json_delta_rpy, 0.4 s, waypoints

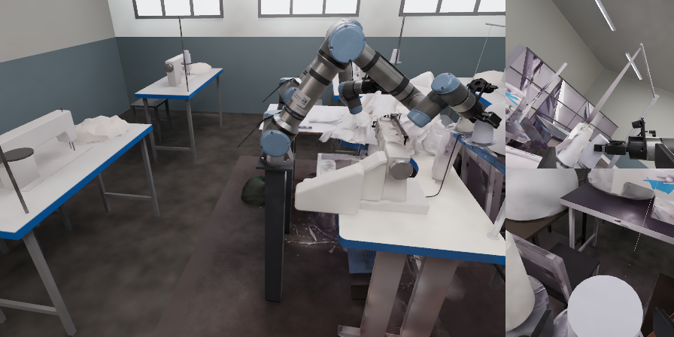R 805 -298 352, 74 36 -57, 49 -87 9, 87. L 542 91 402, 75 -61 25, -61 -50 61, 87. Camera 144 -1607 812, -17 86 -48, 98 18 -2

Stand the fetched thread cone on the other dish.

{"right": {"position": {"x": -18.2, "y": -9.0, "z": 15.0}, "rotation": {"roll": 0.0, "pitch": 0.2, "yaw": 0.2}}, "left": {"position": {"x": -0.3, "y": -0.1, "z": -0.3}, "rotation": {"roll": 0.4, "pitch": 0.6, "yaw": 0.2}, "grip": 1.00}}
